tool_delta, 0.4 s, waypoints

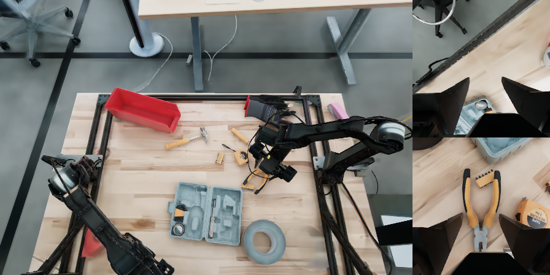R 209 991 325, -30 91 -30, -74 -2 67, 65. L -197 937 16, 0 100 0, -83 0 56, 65. Camera 1014, -1 90 43, 100 2 0

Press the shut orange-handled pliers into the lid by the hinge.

R497499507500500500467 L500500500500500500499
